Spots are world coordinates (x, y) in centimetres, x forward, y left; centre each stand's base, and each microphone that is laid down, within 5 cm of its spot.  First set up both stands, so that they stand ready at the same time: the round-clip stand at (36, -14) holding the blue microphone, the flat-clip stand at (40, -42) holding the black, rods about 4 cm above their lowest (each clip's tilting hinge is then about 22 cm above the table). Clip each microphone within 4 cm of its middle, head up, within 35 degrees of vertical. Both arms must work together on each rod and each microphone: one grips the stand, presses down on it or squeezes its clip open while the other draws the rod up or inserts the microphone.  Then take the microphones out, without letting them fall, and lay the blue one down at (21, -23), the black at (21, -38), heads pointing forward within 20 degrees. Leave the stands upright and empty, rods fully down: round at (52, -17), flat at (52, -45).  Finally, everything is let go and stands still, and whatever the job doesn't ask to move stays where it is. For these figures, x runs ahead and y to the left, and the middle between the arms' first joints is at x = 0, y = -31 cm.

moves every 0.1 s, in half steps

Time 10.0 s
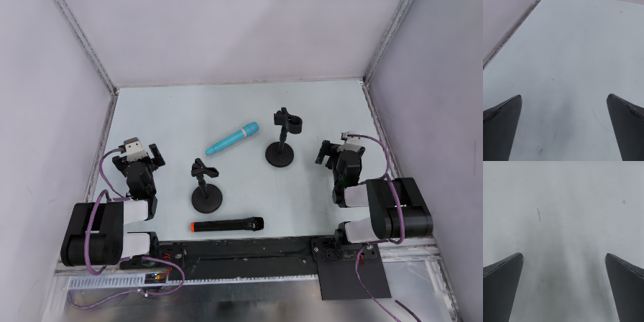C561 R584717385514529595598507483086 L411706377463514592592497538086

R512474497516522499476
R522450495530544498476
R479452481534542498483
R439456471534534500500
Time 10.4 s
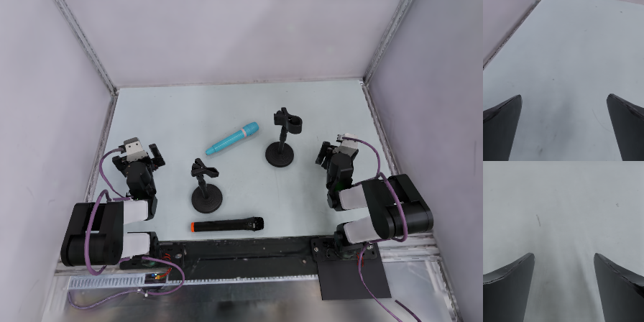C561 R580715384523522595597504476063 L411706377463514592592497538086

R408470457530526500500
R404476451526526499500
R396486454522526497500
R386492460520524495500
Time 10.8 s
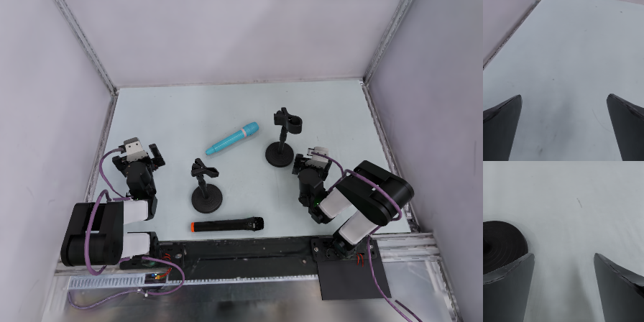C561 R562716376522515596598499478063 L411706377463514592592497538086

R367496475520518497500
R357506482518512499500
R390508488514510503500
R424508494512510503500
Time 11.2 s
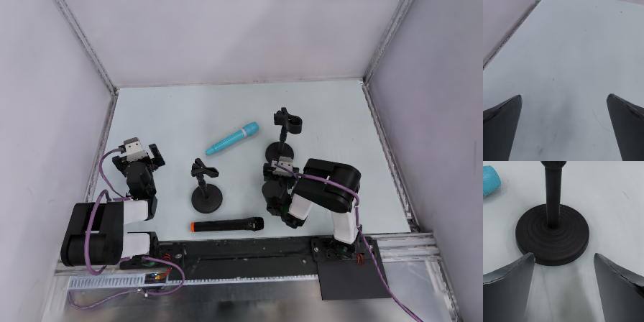C561 R537719372520507598598494480063 L411706377463514592592497538086

R468498498508512504500
R490494501506512504500
R498488502506508504500
R496490502504506504500
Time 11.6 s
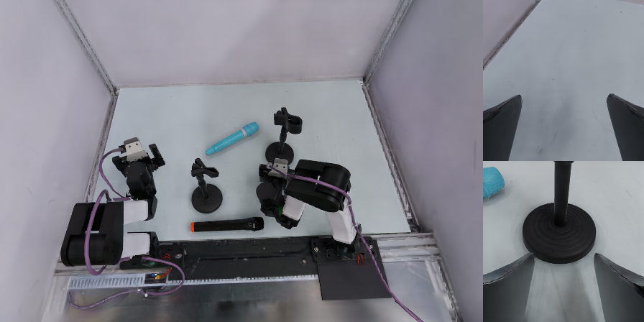C561 R534720372523505597597495477063 L411706377463514592592497538086

R494492502504504504500
R494494502
R494494502
R496496502
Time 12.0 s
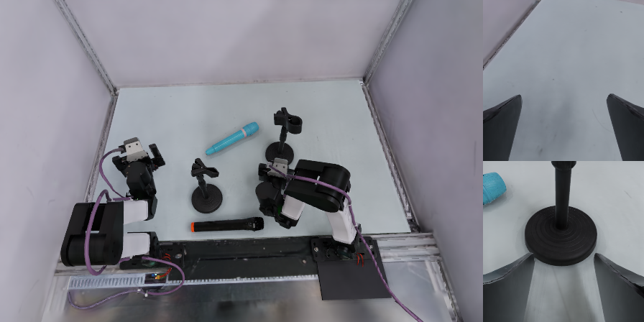C561 R533719372525504597597497476063 L411706377463514592592497538086

hold
hold
hold
R489504519500492500500 L546510498488534497500
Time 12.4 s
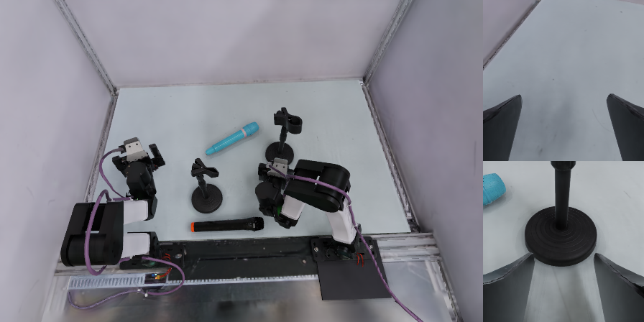C561 R533719372525504597597497475063 L411707377463514592593497538086

R478506539500486500500 L592520495478570495500
R487508561498486500500 L611504486482588493500
R502508578498490498500 L605490475490592493500
R516502583500496500500 L596478467496592494500
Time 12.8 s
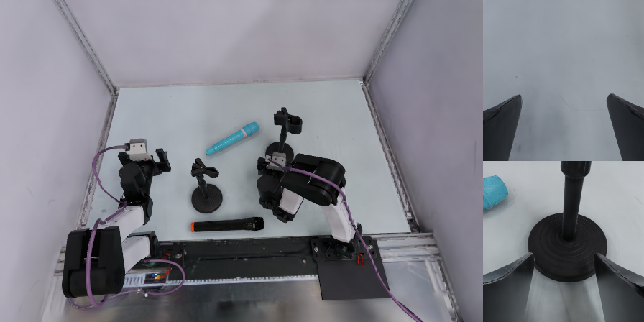C561 R533721380524505597597496476063 L423705375497519598600494504086

R522502579500500500500 L596468461500592496500
R515498561 L596448455504594496500
R510496545502498502500 L597424451508594496500
R501498524 L585404448512592499500
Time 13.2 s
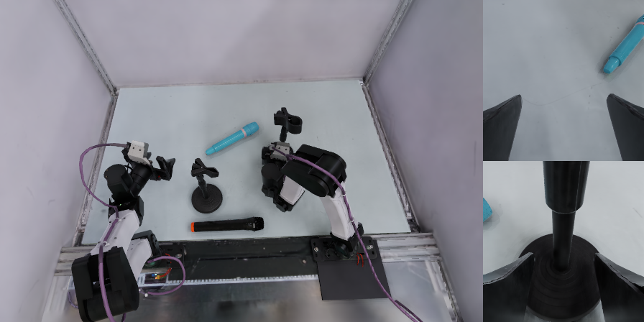C561 R537721389527504596596496473063 L432700370531517594595491471086

R497500514 L577398440514588499500
R497498510 L555404445514574501500
R498496508 L537408452514562501500
R497496510500496502460 L520426467512542501500
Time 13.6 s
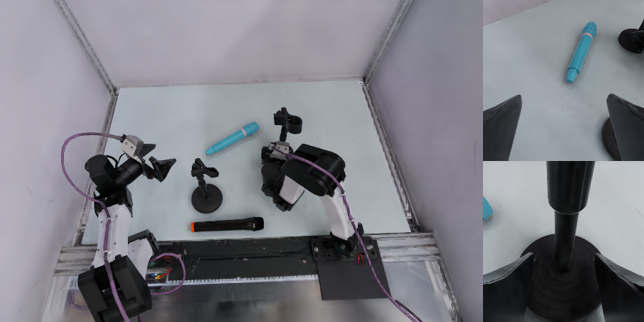C561 R537722390527504596596496473063 L439685365560510579580495440086

R499496510500496502460 L511442479510528501500
R500496508500496502460 L509470486506518500500
R498496504500498502476 L504484492502512500500
R498504498496498498481 L498486496502506500500
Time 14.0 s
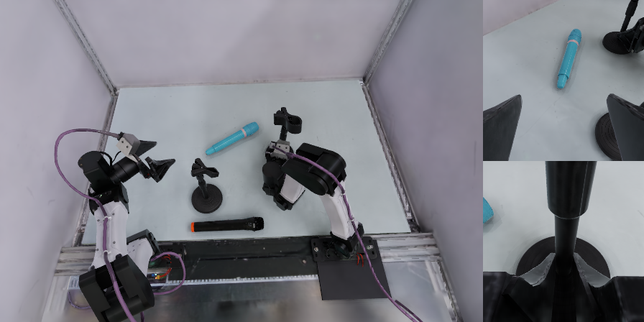C561 R537722391525505597597497475017 L441680362569507572573496431086

R502510496492500492484 L496484498
R500496496492498492484 L496484500
R496482498493496490484 L496484500
R476442501500486498490 L496486502
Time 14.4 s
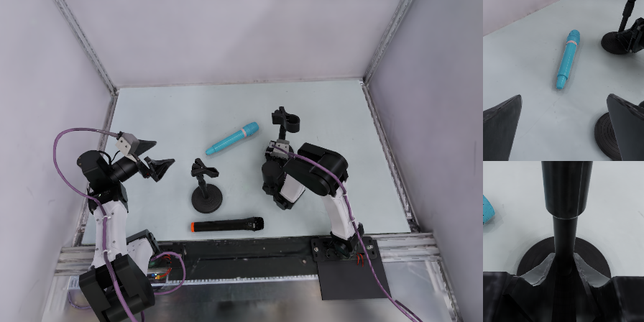C561 R536721391524506597597495476017 L441678362569507572572497431086

R458404506510478509490 L496490500
R426402496511460513490
R399408487511446513490
R373420471508432508490
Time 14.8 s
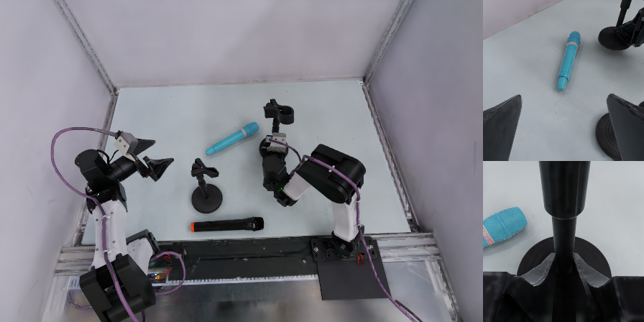C561 R528712391507506600600496493017 L441678362570506571572498430086

R352430456504422504490
R342412450506418506490
R339390447509418513490
R332366449515416519490
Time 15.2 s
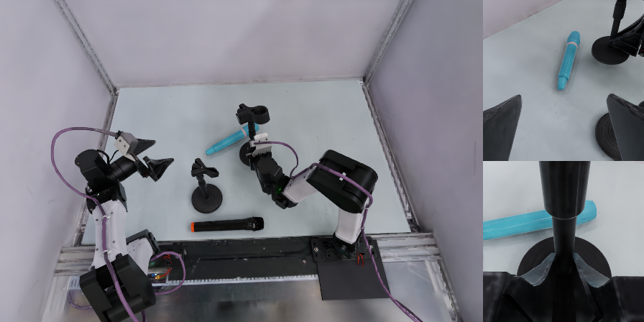C561 R507708384469512594595494532017 L441678362570507571572498430086

R326350451519414525490
R325350447523412527490
R327352441525410527490
R331372439527408527490
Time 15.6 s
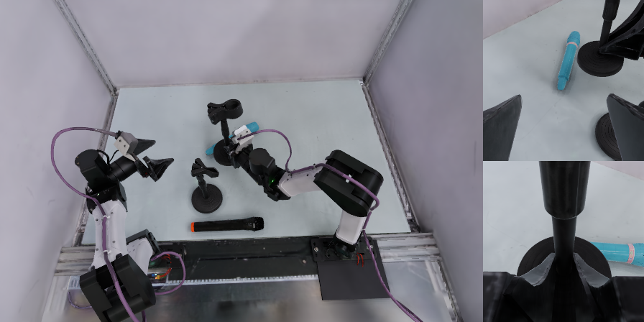C561 R487699380439509578579499562017 L441678362570507571572498430086

R335390437527408527490
R343436446525412523490
R352470452523418519490
R373490473523432519490
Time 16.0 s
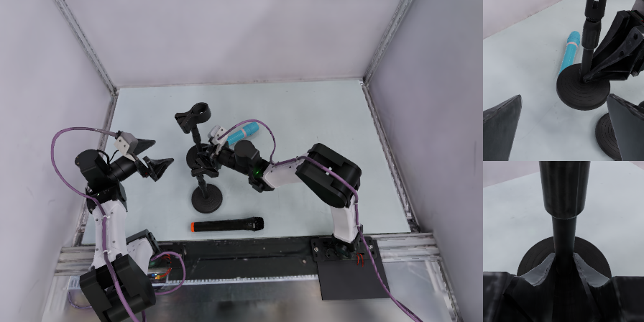C561 R464698373412506547547501588017 L441678362570507571572498430086

R390490496525448523490
R421490508523466525490
R445494511521478525490
R470496504517488521490
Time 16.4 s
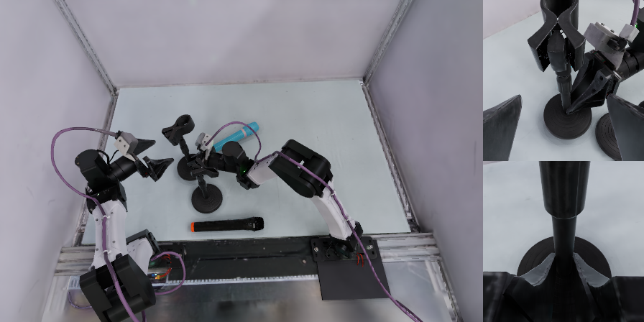C561 R452716372404511527527503596017 L441678362570507571572498430086

R480496503515492519490
R484484505515496519490
R486484505513498517490
R490500503509498511490
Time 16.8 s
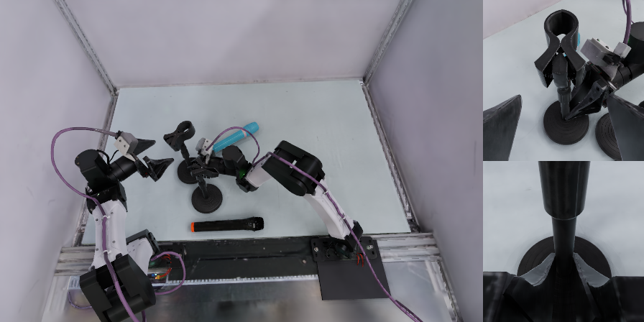C561 R451721372404509525525502597017 L441678362570507571572498430086

R494518502506498506490
R496518502
R496520502
R498518500
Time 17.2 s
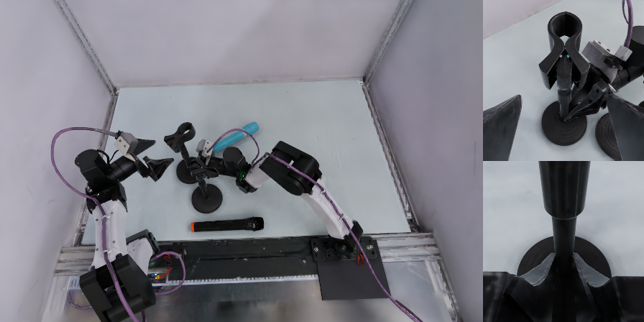C561 R450721372403505524524500597017 L441678362570507571572498430086

R500518500
R500518500
R500520500
R500518500
R500518500
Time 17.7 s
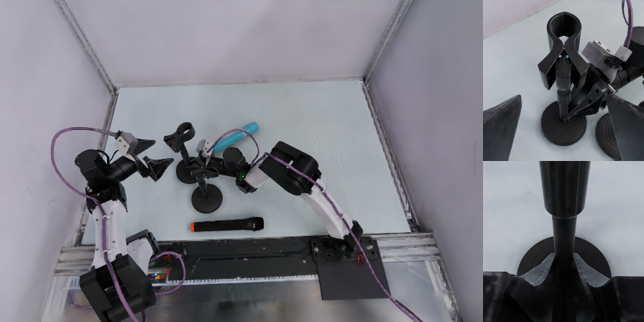C561 R450721372403505524524500597017 L441678362570507571572498430086

R502518500
R502518500
R502518498496502494490
R504518498496502494490
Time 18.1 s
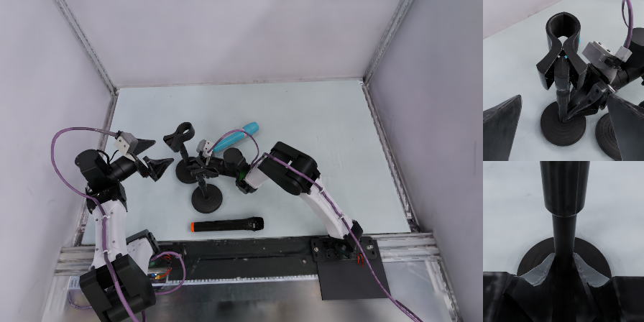C561 R449721373403503524524500597017 L441678362570507572572498430086

R504518498496502494490
R504518498496500494490
R502516496496500494490
R502516498496500494490
R502516498496500494490
R502516498496500494490
R502516498496500494490
R502516498496500494490
R502516498496500494490
R502514498496500496490
R502512496
R502512496
R502512496
R502512498
R504512498
R504512498
R502512498
R502512498
R502512496
R502512498
R504512498 L511508515500502500500
R504512498 L524514529500506500500
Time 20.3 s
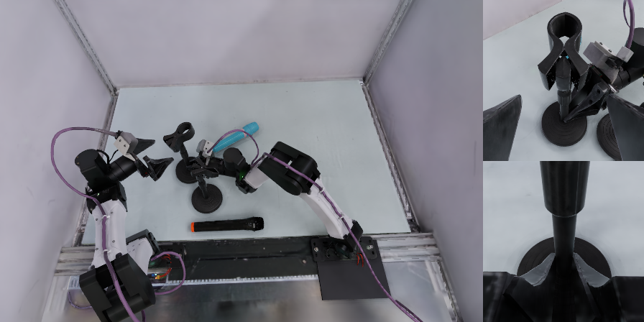C561 R449721373403503524524500597017 L440678363569507572572498431086

R502512498 L540514544
R502512498 L554508549
R502512498 L544498542
R502510498 L530490536506496500500
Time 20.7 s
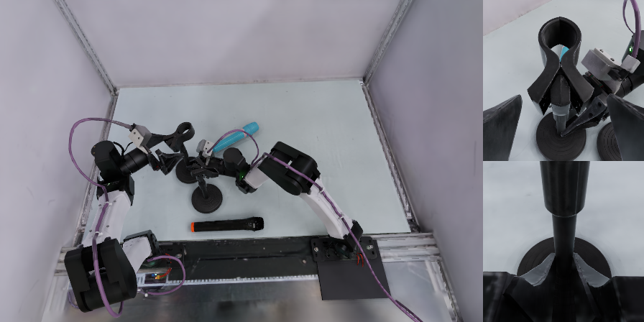C561 R449721373403503524524500597017 L448681369573508568568497427086

R502512498 L513488525504494500500
R502512498 L503486514504494500500
R502510498 L504486506
R502512496 L506486504
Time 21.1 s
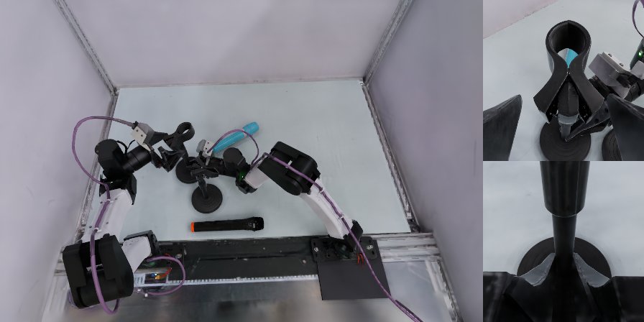C561 R449721373403503524524500597017 L448681371570508571571497430086

R502512498 L508486502
R502512498 L508484500
R504512498 L508486500504502500460
R502510498 L506490500502502500460
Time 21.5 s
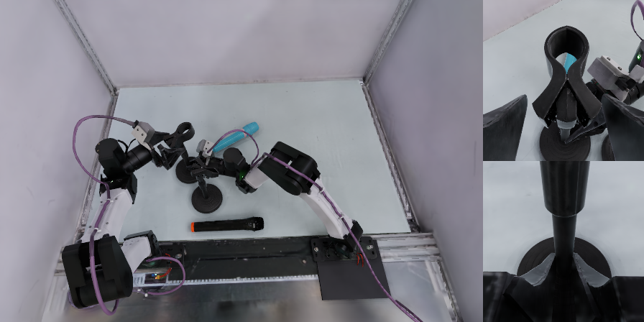C561 R449721373403503524524500597017 L449680372571508570571498429064

R502512498 L502494498502500500460
R504512496 L496496496502500500460
R504512496 L494496494502500500460
R502512496 L493496490502500500460
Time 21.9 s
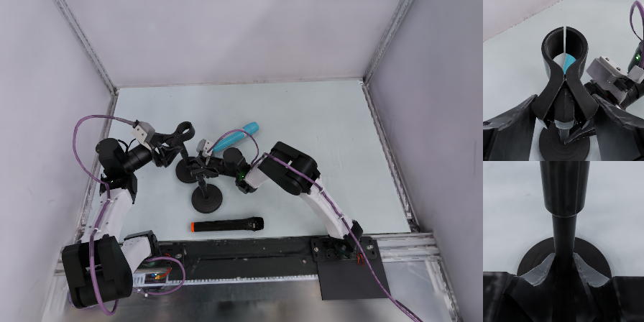C561 R449721373403503524524500597017 L449680372571508570570498429053

R502510496 L491496487
R504512496 L489496485
R504512496 L491496485
R504512498 L493496488
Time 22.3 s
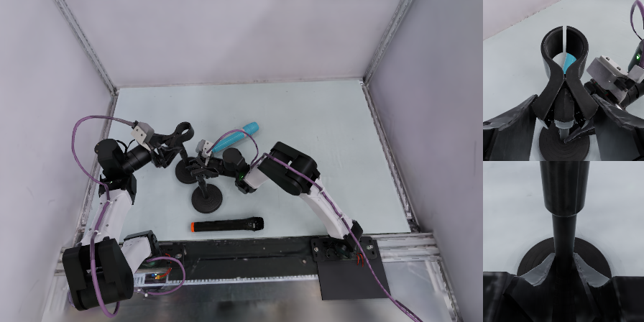C561 R449721372403503524524500597017 L448680371570508571571497430052

R531594484479500471490 L494454494524504505490
R556674467461502446490 L494414498544506510490
R581726450450502429490 L494392498553506513490
R606774433438502413490 L496372496563508515490
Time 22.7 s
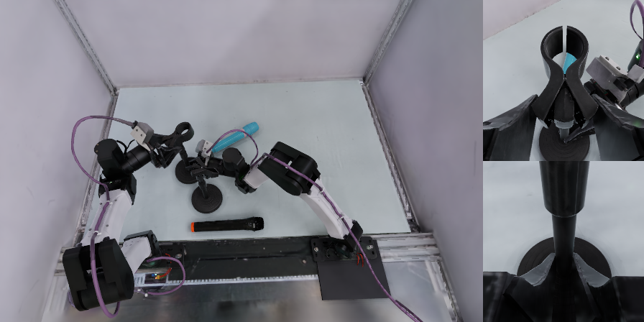C561 R449721372403504524524500597017 L448680371570508571571497430052

R604772433440502415490 L496372496563508515490
R604768433440502417490 L496372498563508515490
R604766435442502419490 L496374498561506515490
R602764435442502419490 L496374498561506515490
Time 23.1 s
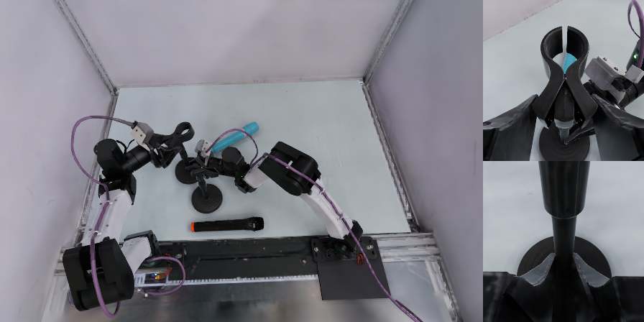C561 R449721372403505523523500597017 L448680371571508570570498429052

R602762435442502421490 L494376498561506515490
R602762435442502421490 L494376498561506515490
R602764435442502421490 L496380500559506515490
R603762437442504421490 L498390502555504517460
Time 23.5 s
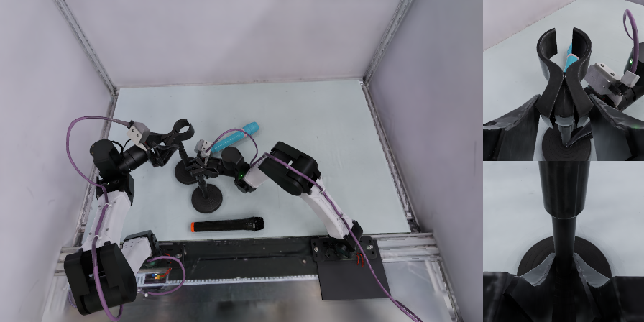C561 R449721372403505523523500597017 L448675370572504570570500428044

R603762437442504421490 L500406506551504517460
R603762437442504421490 L500424508547502516460
R603762437442504421490 L495444514541498516465
R601760437444504421490 L493460516533494512478
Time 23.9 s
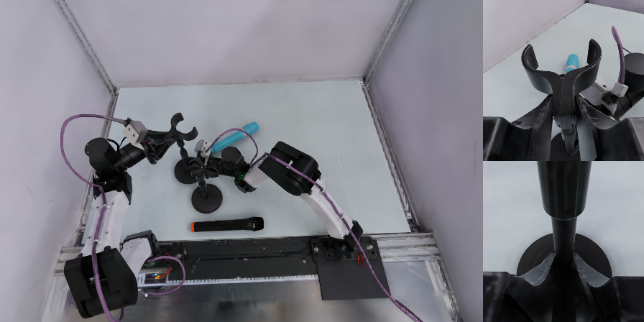C561 R449722372403506523523500597017 L449669368575499566566507425020

R601762437444504421490 L491466518531492512481
R601762437442504421490 L491468516529492512481
R601762437442504421490 L491470516527492511480
R601762437442504421490 L489474515526492509490
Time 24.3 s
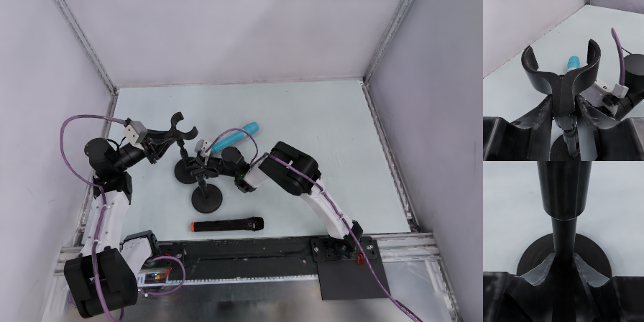C561 R449722372403506523523500597017 L449668368575498566566510425020

R603762437442504421490 L489474515526492509490
R604762435442504421490 L489474515524492509490
R602762435442504421490 L489476513522492507490
R602762435442504421490 L489476513520492505490
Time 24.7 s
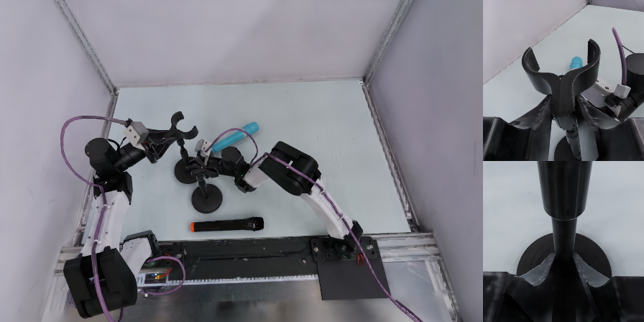C561 R449722372403506523523500597017 L449667369575498566566513426021

R602762435444504421490 L489476511518492505490
R602762435444502421490 L491476512518494505490
R602762435444502421490 L491476510518494503490
R602760433444502423490 L494476508516496503490
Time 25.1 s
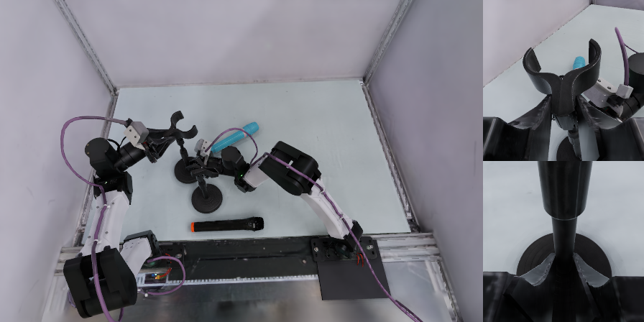C561 R449722372403506523523500597017 L449667369574498567566514427022

R602762433444502423490 L494476506516496503490
R604760433444502423490 L496476506516498503490
R602760433444502423490 L496476504516498503490
R602760433444502423490 L496476504516498503490
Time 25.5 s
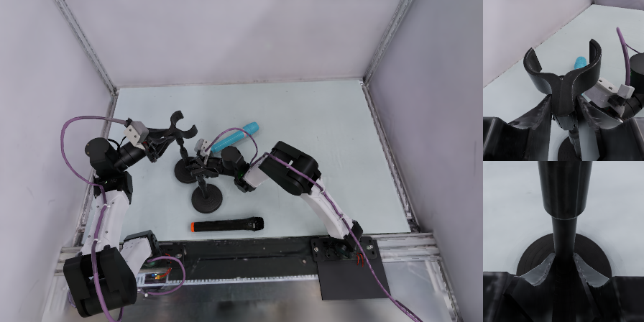C561 R449722373403506524524501597017 L449667370574498567567515427022

R602760433444502423490 L496476504516498503490
R602760433444502423490 L498476502516498503490
R602760433444502423490 L498520496474496493490
R602760433446502423490 L497562490435492483490
R593740439450502429490 L499576486427492480490
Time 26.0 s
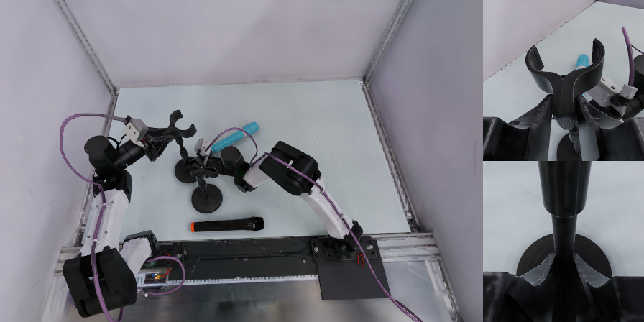C561 R449722373403507524525501597017 L447667371571501570570509429022

R583720446455500436490 L505590478429498480490
R566686455463500446490 L509584474443502483490
R552654465470500456490 L511578475451502483490
R539614474478500469490 L511562479461504486490
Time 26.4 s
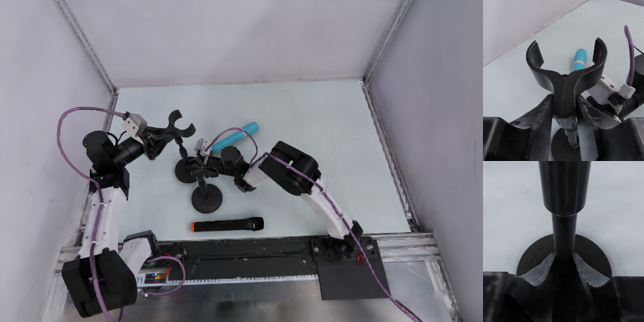C561 R449722373403507525525501597017 L447668371570505571571505430021

R527576483487500479490 L511546483469504486490
R519540489495500490490 L511536485475504489490
R510504495502500500490 L511526487479506489490
R508502496502500502514 L511526487479506489490
R508500496504500504509 L511528485479506489490
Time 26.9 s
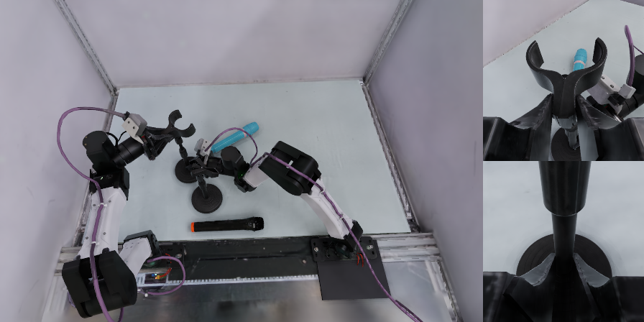C561 R449722373403507525525501597017 L447668371570505571571505430021

R508500496502500504508 L511528485479506489490
R504488496504500506500 L519530479477512489490
R504488496504500508500 L523532473477516487490
R504488496504498508500 L526532471475518487490
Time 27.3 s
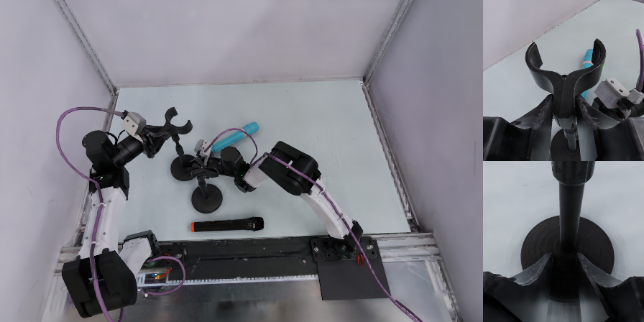C561 R449724373404510525525501597026 L445667373565505575575506434020

R504488496504498508500 L528532471477518487490
R504488496504498508500 L526532471477518487490
R504488496504498508500 L525532473477516487490
R502488498504498506500 L523532475477516489490
R500488498504498506500 L519532477479512489490
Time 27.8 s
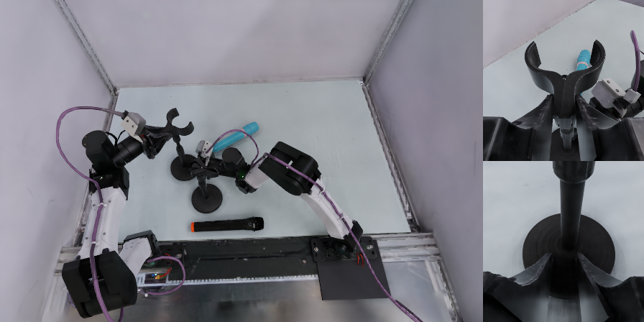C561 R450724372403508525525500597026 L446667372568505573573504432019

R498488500 L515532483480510491490
R498488500 L511532485480506493490
R498488500 L511530487482506493490
R498490500 L511530487482506493490
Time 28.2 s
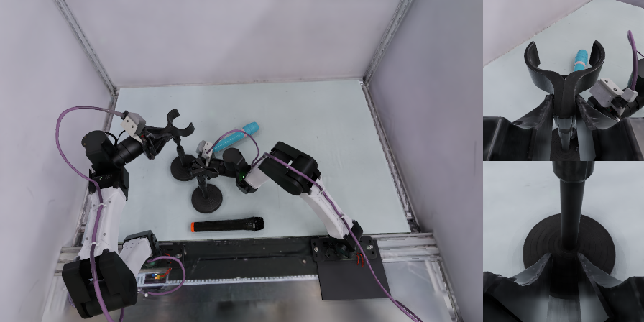C561 R450724372403507524524500597025 L446667371569505572572504431019

R498490502 L511530489482506493490
R498490502 L511530489482506493490
R498490502 L509528490484504493490
R498490502 L509528490484504493490
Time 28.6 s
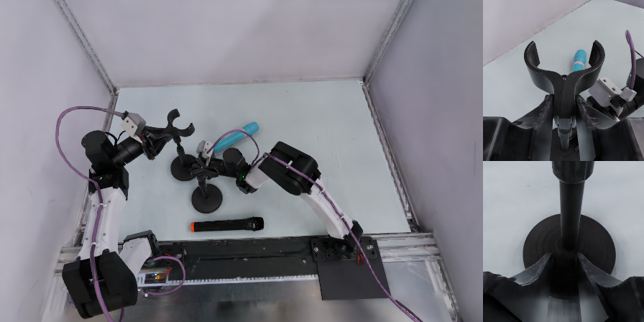C561 R450724372403507524524500597025 L447667371570505572571503430019

R498490502 L506528492484504495490
R498490502 L506526494486502495490
R498490502 L502524496486500495490
R498492502 L500524498488498495490
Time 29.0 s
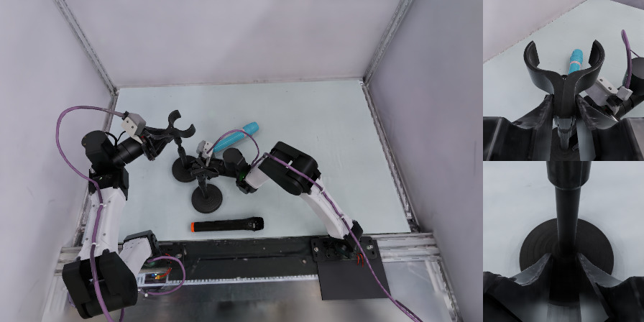C561 R450724372403507524524500597025 L447667370571505570570502429019

R498492502 L500524498488498497490
R498492502 L500524498488498497490
R498492502 L500524498488498497490
R498492502 L500524498488498497490
R498492502 L498522500490498497490
R498492502 L498520500492498498490
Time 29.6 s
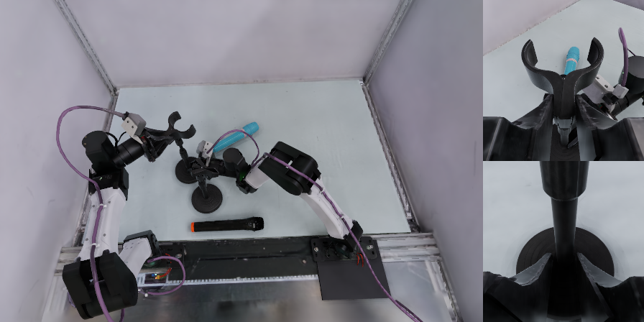C561 R450724372403507524524501597025 L447668369571507570570499429019

R498492502 L498512504
R498490502 L496510504
R498490502 L496510504
R498490502 L496510504
R498490502 L496510504
R498490502 L496510504
R498490502 L496510504
R498492502 L496510504
R498492502 L496510504
R498492502 L496510504
R498492502 L496510504
R498494502500502500537 L496510504
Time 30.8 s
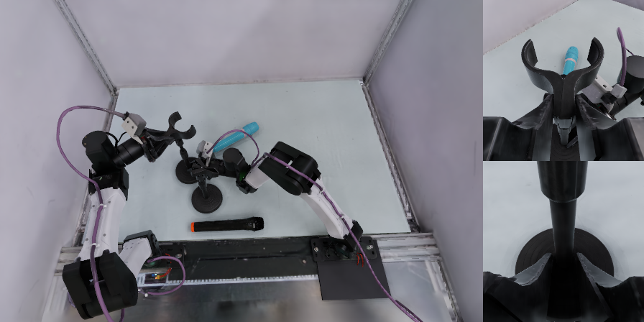C561 R450724372403508524524501597025 L448668369572507570570498428019

R498498502500502500537 L496510504
R496478498502498504526 L496510504
R494460498506496508500 L496510504
R517456491505496510500 L496510504
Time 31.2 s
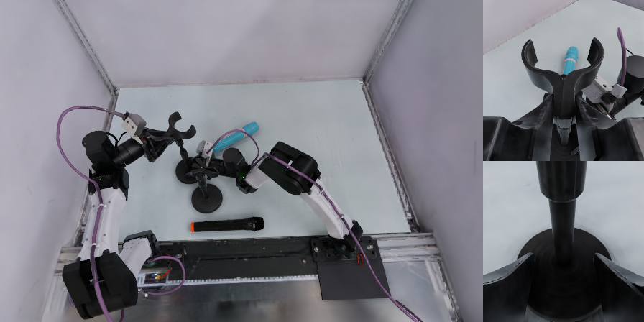C561 R450724372403507524524501597062 L448668369572507570570498428019

R541454484503496510500 L496510504
R587482481486504499500 L496510504
R623502484469514488500 L496510504
R622480508453528484500 L496510504
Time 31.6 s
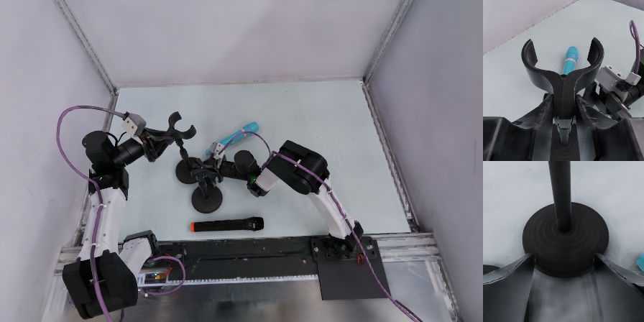C561 R460725369404511526526505596062 L448668369572507570570498428019

R605462526441536483500 L496510504
R574452544435544487500 L496510504
R561462551431550486500 L496510504
R559496551425554484500 L496510504
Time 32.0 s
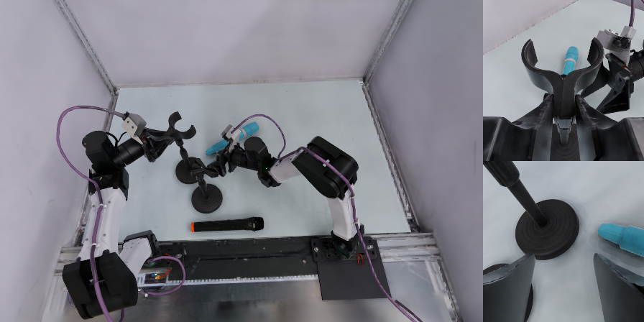C561 R474716376412525540546530583062 L448668369572507570570498428019

R557512553423558482500 L496510504
R559506551427560486500 L496510504
R561494549429562488500 L496510504
R564486545432564490500 L496510504
